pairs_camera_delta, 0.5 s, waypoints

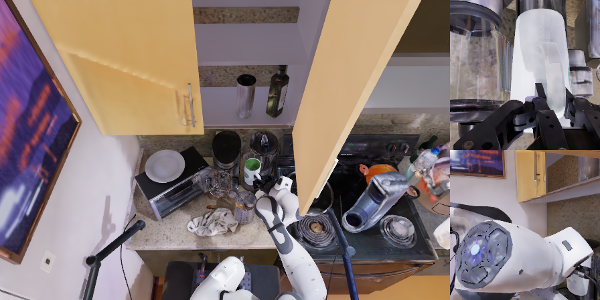R 165 137 1440, -44 -35 83, -88 38 -30, 14. Camera 1528, 0 -61 -79

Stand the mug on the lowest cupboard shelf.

position x=-87 y=-68 z=-167 rotation rx=+0.6 ry=+3.6 rz=+4.7 grip=-14
